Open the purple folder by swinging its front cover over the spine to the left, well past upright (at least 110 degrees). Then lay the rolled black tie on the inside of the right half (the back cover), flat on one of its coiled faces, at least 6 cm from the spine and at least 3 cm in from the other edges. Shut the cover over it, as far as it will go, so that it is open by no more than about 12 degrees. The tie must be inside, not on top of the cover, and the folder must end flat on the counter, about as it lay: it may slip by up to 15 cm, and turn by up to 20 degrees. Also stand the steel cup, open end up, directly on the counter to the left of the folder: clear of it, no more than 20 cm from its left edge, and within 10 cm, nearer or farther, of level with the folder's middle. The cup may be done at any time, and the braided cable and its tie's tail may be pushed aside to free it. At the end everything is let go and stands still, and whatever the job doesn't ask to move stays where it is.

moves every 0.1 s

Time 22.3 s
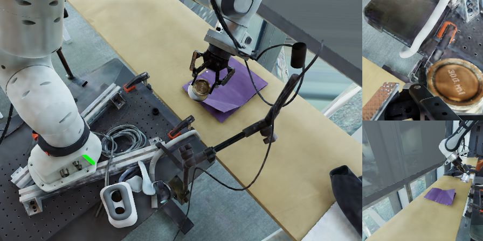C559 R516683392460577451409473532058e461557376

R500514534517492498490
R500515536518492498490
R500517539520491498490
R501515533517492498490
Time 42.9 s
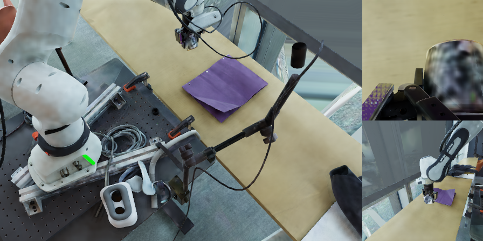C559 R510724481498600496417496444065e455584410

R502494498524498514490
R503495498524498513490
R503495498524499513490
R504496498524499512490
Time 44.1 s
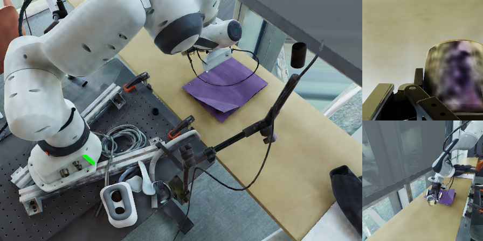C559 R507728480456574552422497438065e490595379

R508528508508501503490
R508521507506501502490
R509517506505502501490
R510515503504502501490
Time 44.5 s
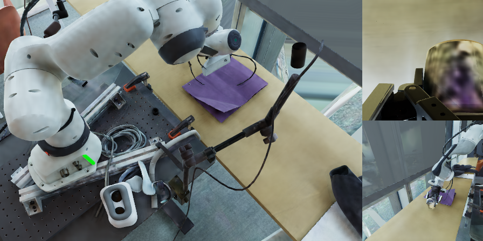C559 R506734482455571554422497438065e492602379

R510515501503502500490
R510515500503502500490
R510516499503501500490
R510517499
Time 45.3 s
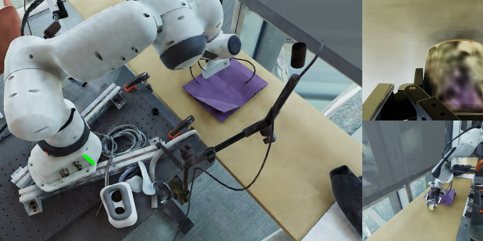C559 R507738483454570555422498438065e493606380

R508507497
R508507497
R507507497
R505506497
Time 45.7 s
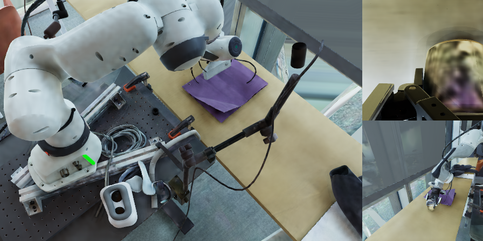C559 R508739482455569556421499438065e494607380

R503504498
hold
hold
R500498500
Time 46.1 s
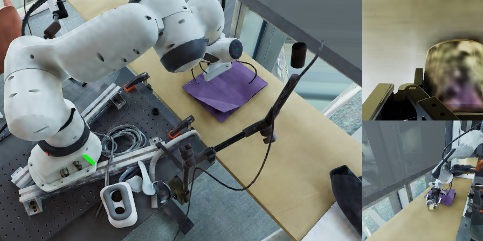C559 R509740482455569557421499439065e494608380

R499498500
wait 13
R499500499499500500524
R500501499499501500524
R503482495499501500524
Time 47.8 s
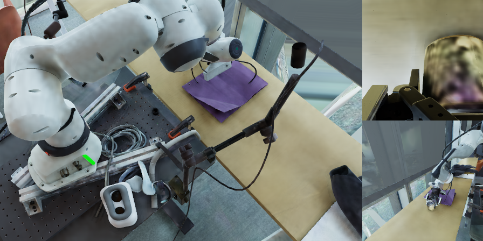C559 R509739482455569557421499439077e494607379

R506463492499501500516
R510451484496503503507
R512444477492506507500
R512455471487510511500
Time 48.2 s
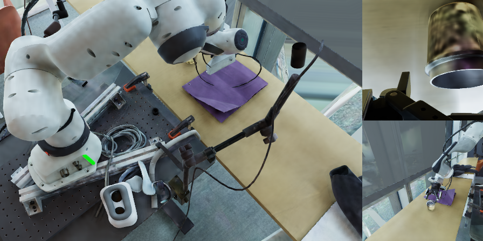C559 R512726480455569556419495441088e492598377

R511468467484512513500
R509482468482513514500
R508492470481514515500
R507498473480514515500
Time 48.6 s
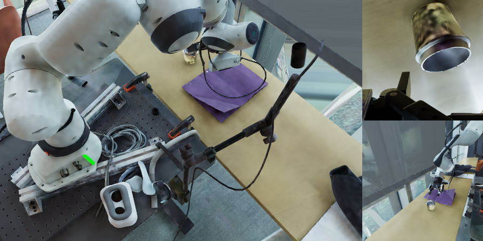C559 R515719473452570552415477453088e490589375

R507500476480514514500
R508500478480513514500
R510500479480513514500
R513500479480513514500
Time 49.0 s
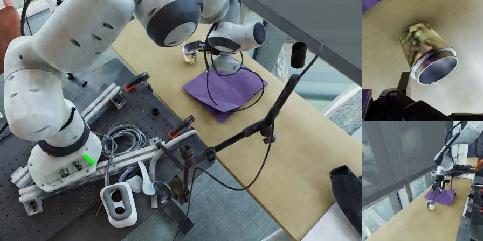C559 R517717465447571547415454474088e488586376

R514500478480512514500
R515501478480512514500
R515502478480512514500
R515503478480512513500
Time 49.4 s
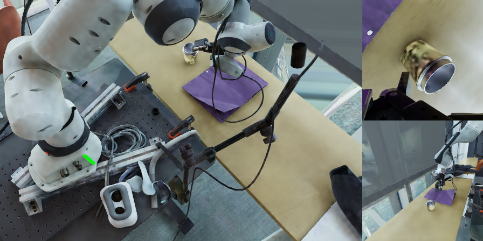C559 R519715459443570543420440492088e487586377

R515504478480512513500
R515504478479512514500
R515505477479512514500
R516507476479513514500
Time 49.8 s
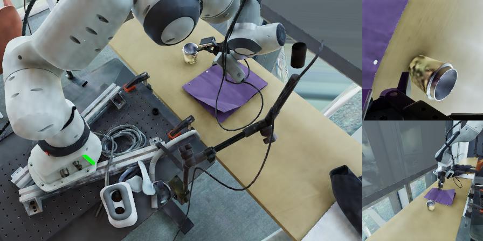C559 R522711451437568538432428516088e488586376

R517510476480513514500
R518512474480513514500
R519513473480513514500
R520513471480513514500
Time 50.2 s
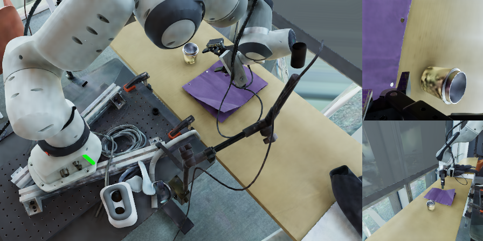C559 R526709444433565537447424538088e489588375

R521513469480514514500
R523513466480514514500
R524514463481515514500
R526514459482515513500
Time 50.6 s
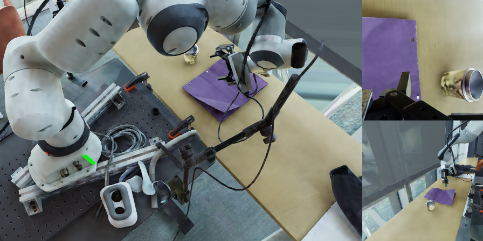C559 R530709436430562536463426555088e491591374

R527515457482516512500
R522515466486512509500
R522516466488511508500
R523516466489511507500
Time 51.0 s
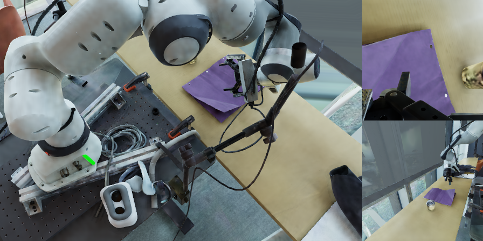C559 R537709423430560539480431570088e494594369

R525517462488512507500
R527517458489513507500
R527518457489514506500
R526518460490513506500
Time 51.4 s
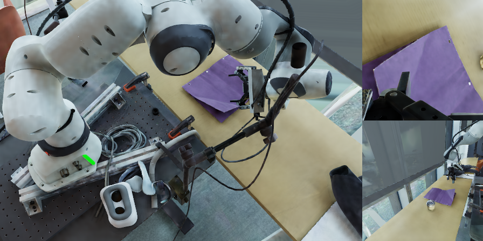C559 R543709412432561542491437577088e496596365

R520517471492510505500
R513523480493508505500
R507529488493507505500
R504533492494506504500
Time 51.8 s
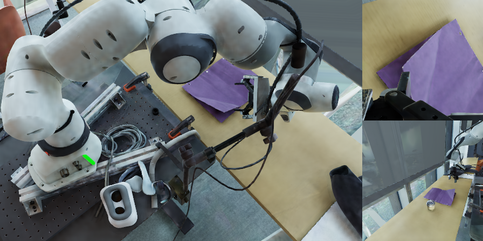C559 R547711403434561545501441581088e497597361

R503533493494505504500
R505532493495505503500
R507529494495505502500
R508528494495504501500
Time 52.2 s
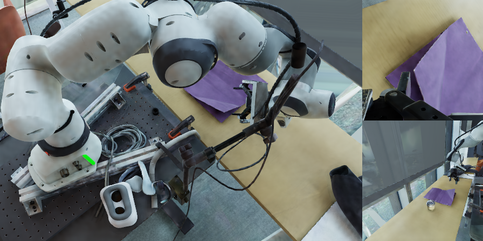C559 R546715402434559546505443582088e498600361

R508527494495504501500
R508527494495504500500
R508527495496504500500
R508525496496504500500
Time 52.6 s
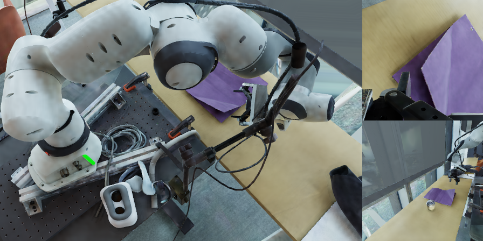C559 R546718401434560546508445583088e498602360

R507522497497503500500
R507520498497502500500
R507519498497502500500
R507519499497502500500
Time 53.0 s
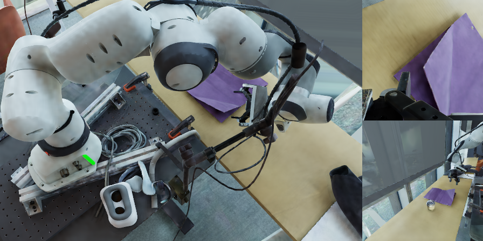C559 R547718400434559546509445583088e499602360

R507519498497502500500
R505518499497501500500
R504513499
R502507499
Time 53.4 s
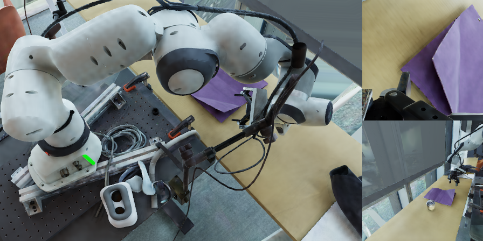C559 R548723400435560546510447584088e499606360

R502501499
R501497499
R500496499
R498497498
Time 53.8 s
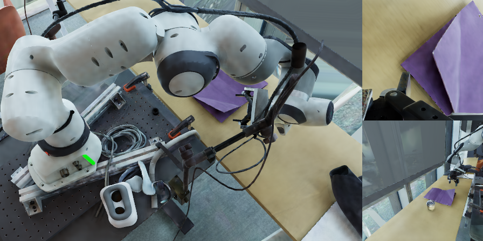C559 R549724400436561546510447584088e500607360

R497498498
R496498499
R497498499
R497498500
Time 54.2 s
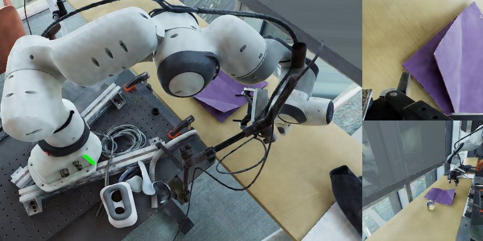C559 R549724400435561545510447584088e500607360

R497498500
R497497500
R497498499
R497498499
R497498499
R498498500
R499498500
hold
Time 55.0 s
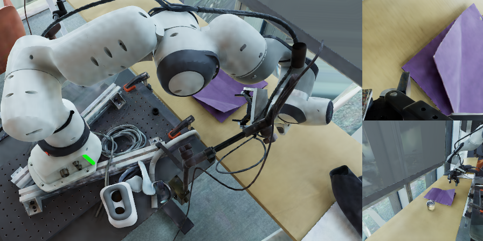C559 R548723400435561545510447584088e500607360

hold
hold
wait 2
R494508506500500499491
R488514512500500499491
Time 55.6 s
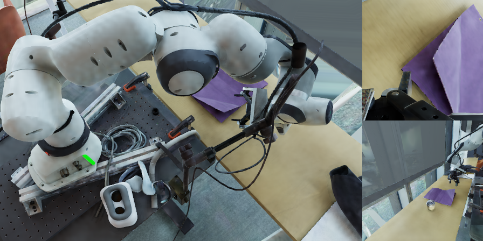C559 R547724400435561546510447584083e500606360

R488514512500500499493
R487516514
R489514514
R490513513
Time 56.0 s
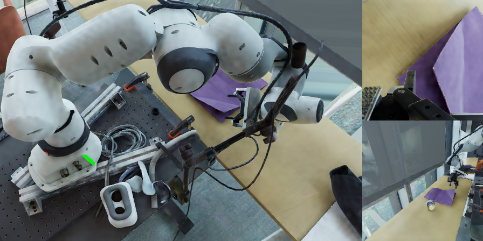C559 R543728404434560545510448585079e499606362

R494510510
R496508509
R497507508502501498500
R497507509502502498500
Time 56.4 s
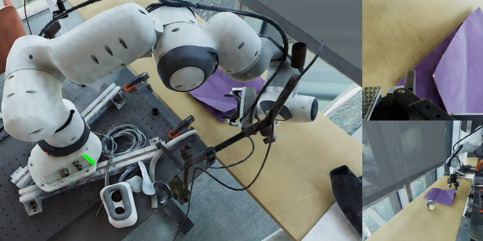C559 R540730405433560544510449585079e499606363

R497507509502502498500
R497507510502501497500
R498507510502501497500
R499506509502501497500
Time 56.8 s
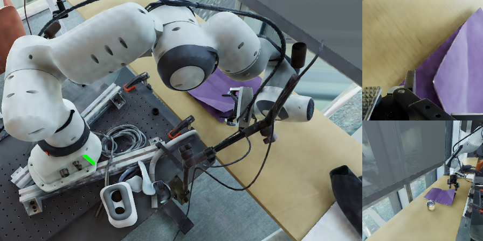C559 R538731407434560544510449585079e499606363

R501504508502501497500
R502503506502501498500
R504502505502501498500
R504502504502501498500
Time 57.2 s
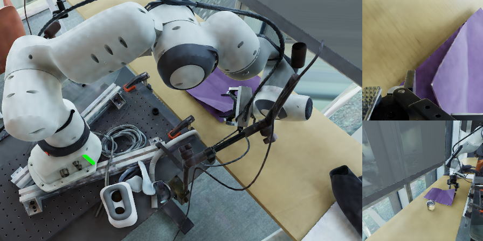C559 R538732408434560544510449585079e499606364

R504502504502501498500
R504502503
R502502501
R501502500
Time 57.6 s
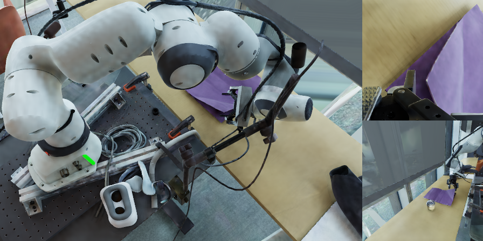C559 R539732409435560546510447584079e499606364

R500502499
hold
hold
hold
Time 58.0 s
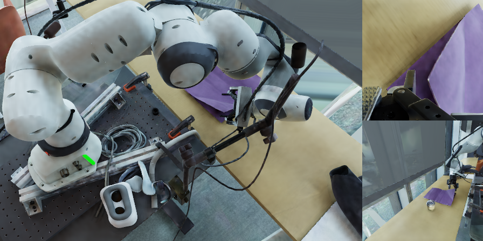C559 R539732408435561546510447584079e499606365

hold
R500499501500500500460
R500498501500500500460
R498490503500500500460
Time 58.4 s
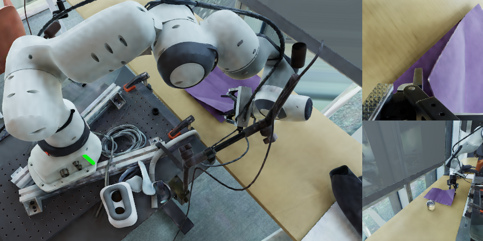C559 R539732408435561546510447584061e498605365

R496482504500500500460
R494474506500500500460
R493467506500501500460
R491464506500501500465
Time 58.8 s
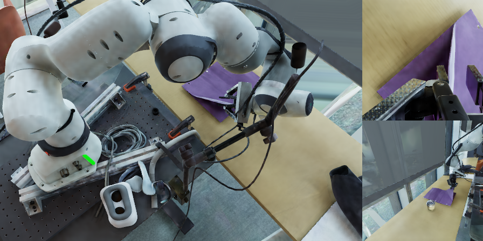C559 R538728410435561546509447584025e498602365

R490463506499501500476
R486461508495500495486
R482460511492500489500
R477458515488499483500
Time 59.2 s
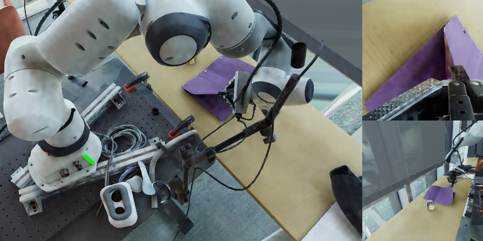C559 R536718413440566544505448585002e492589367

R471454517486498481500
R466453518485497480500
R463455517485497480498
R461459515484496479498
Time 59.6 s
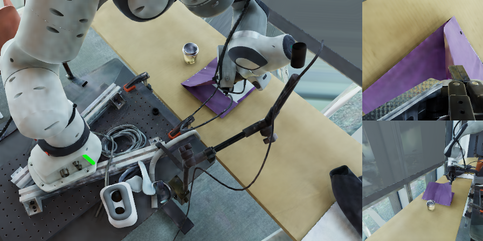C559 R530706421454582534492459591002e477569373

R461463515484496479498
R462467516484495480498
R463470518484495480498
R465474520484495480498
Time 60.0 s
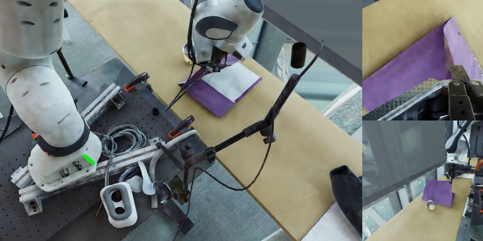C559 R520699428469593520481473595002e461557375

R466477523484495480498
R467481525483495480498
R468484527483495480498
R470488529483495480498
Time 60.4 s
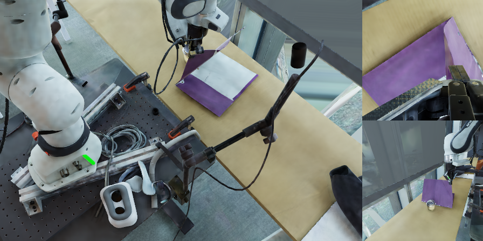C559 R507693437490600500470497595002e448551377

R471492530484495481498
R483495521489497486498
R486498519489497487498
R490500515489498488498
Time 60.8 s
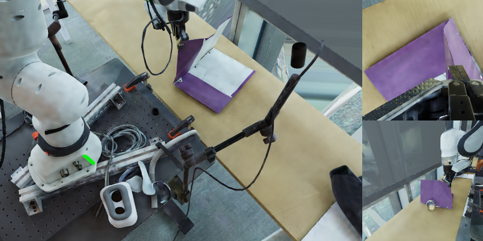C559 R498692445505599489466512593002e441551380

R491501515488498488498
R495501512490499491498
R498502512490499492498
R502503512490499493498
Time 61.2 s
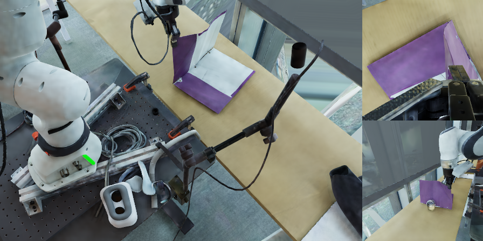C559 R493692448512598484464520591002e439551382

R504504512490499493498
R504504512491499493498
R505504512491500493498
R505505512492500493498
